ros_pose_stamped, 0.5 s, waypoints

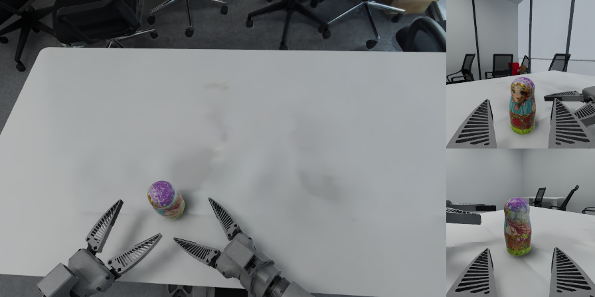R 359 94 50, 59 76 -27, 79 -62 -1, 119. L 345 220 113, 81 -58 -11, -58 -81 2, 119. Camera 228 -6 745, 44 4 -90, 3 -100 -3
right_pose: {position: {x: 0.3588, y: 0.0941, z: 0.0500}, orientation: {x: -0.718, y: -0.346, z: -0.542, w: 0.268}}
right_gripper: {position: 0.1190}
left_pose: {position: {x: 0.3447, y: 0.2198, z: 0.1129}, orientation: {x: 0.713, y: -0.222, z: 0.632, w: 0.209}}
left_gripper: {position: 0.1191}

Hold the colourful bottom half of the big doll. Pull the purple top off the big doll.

right_pose: {position: {x: 0.3604, y: 0.1070, z: 0.0455}, orientation: {x: -0.710, y: -0.358, z: -0.542, w: 0.273}}
left_pose: {position: {x: 0.3444, y: 0.2165, z: 0.1111}, orientation: {x: 0.707, y: -0.232, z: 0.633, w: 0.214}}
